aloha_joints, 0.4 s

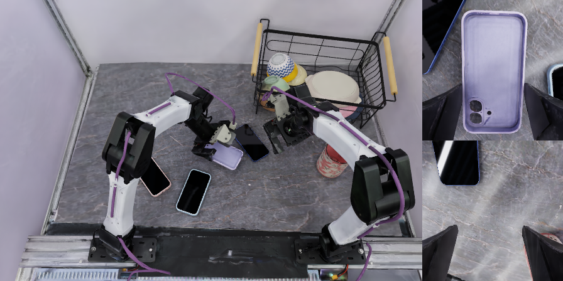R joints 16 92 66 -42 -6 -14, 319 -197 104, 33 21 -92, 53 -85 -1, 84. L joints -30 123 91 -54 39 87, 328 28 50, -26 -59 -77, -89 46 -5, 76. Camera -168 12 973, 50 3 -87, 1 -100 -3
[-0.515, 2.140, 1.597, -0.940, 0.680, 1.523, 0.89, 0.282, 1.603, 1.160, -0.738, -0.102, -0.242, 0.99]

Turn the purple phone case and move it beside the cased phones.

[-0.520, 2.202, 1.580, -0.953, 0.711, 1.562, 0.86, 0.282, 1.603, 1.160, -0.738, -0.102, -0.242, 1.00]
